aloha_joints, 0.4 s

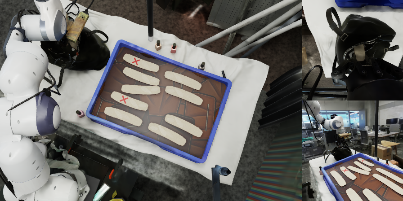R joints 12 29 8 -97 -2 125 -67, 628 226 134, -3 2 -100, -100 5 3, 41. Camera 229 -324 1272, 21 7 -97, 33 -95 0
[0.215, 0.498, 0.140, -1.688, -0.033, 2.174, -1.177, 0.48]

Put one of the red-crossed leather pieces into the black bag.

[0.222, 0.504, 0.133, -1.707, -0.071, 2.220, -1.157, 0.28]
